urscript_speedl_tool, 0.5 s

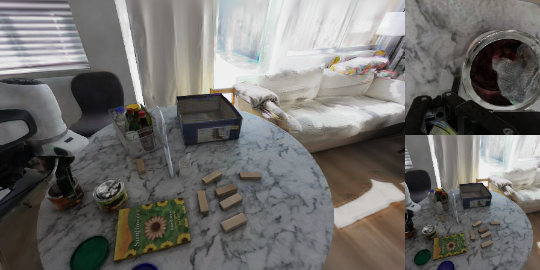R -410 466 358, -8 99 -7, -59 1 80, 88. Camera 504, 0 57 82, 100 -1 0

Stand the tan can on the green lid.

speedl(in_tool([0.000, 0.000, -0.001, 0.01, 0.00, 0.00]), a=5)
rq_move(0)
